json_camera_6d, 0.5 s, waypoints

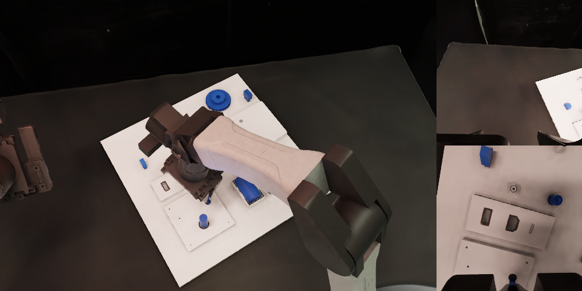R -24 106 814, -11 39 92, 66 -66 36, 10. L -323 50 649, -19 -32 93, 97 -20 12, 72. Camera 809, 0 -49 -87
{"right": {"position": [-0.024, 0.106, 0.814], "rotation": [-0.739, -0.649, 0.183, 0.665, -0.656, 0.357], "gripper": 0.010}, "left": {"position": [-0.323, 0.050, 0.649], "rotation": [-0.150, -0.926, -0.346, 0.971, -0.204, 0.125], "gripper": 0.072}}

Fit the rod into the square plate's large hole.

{"right": {"position": [-0.022, 0.108, 0.815], "rotation": [-0.728, -0.670, 0.142, 0.670, -0.653, 0.354], "gripper": 0.000}, "left": {"position": [-0.323, 0.050, 0.649], "rotation": [-0.150, -0.926, -0.347, 0.971, -0.204, 0.125], "gripper": 0.072}}
